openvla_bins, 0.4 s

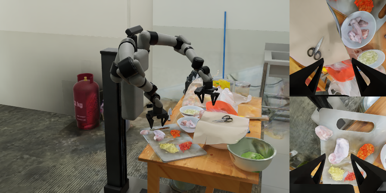R 71 171 1834, -3 91 42, 91 -15 39, 71. L 376 36 1864, 5 96 28, -70 -16 69, 77. Base. Camera 865, 0 -94 -34

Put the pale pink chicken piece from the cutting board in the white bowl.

99 121 141 158 113 138 213 165 137 110 149 155 118 247 128 128 128
